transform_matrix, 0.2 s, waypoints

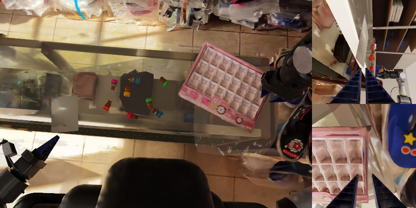R 355 -390 41, -7 5 -100, -47 -88 -1, 30. L 202 316 16, 81 -54 -21, 17 -12 98, 10. Camera 155 -24 875, 20 1 -98, 3 -100 0
right matrix: 0.880 -0.470 -0.074 0.355 -0.468 -0.883 0.047 -0.390 -0.087 -0.007 -0.996 0.041; gripper: 0.030
left matrix: 0.557 0.170 0.813 0.202 0.830 -0.123 -0.543 0.316 0.008 0.978 -0.210 0.016; gripper: 0.010

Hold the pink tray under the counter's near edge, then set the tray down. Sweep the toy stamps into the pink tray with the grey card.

right matrix: 0.880 -0.469 -0.076 0.354 -0.467 -0.883 0.047 -0.390 -0.089 -0.005 -0.996 0.032; gripper: 0.029
left matrix: 0.505 0.064 0.860 0.203 0.863 -0.037 -0.504 0.317 0.000 0.997 -0.074 0.006; gripper: 0.025
